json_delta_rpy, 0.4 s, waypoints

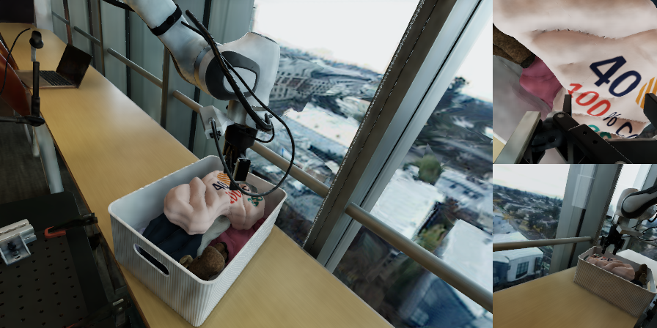R 656 -2 192, -2 -1 -100, 36 93 -2, 72. Camera 304 -414 552, 61 63 -49, 78 -58 22

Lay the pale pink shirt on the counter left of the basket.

{"arm": {"position": {"x": -0.4, "y": 2.8, "z": -43.7}, "rotation": {"roll": 0.7, "pitch": -1.3, "yaw": 0.0}}}
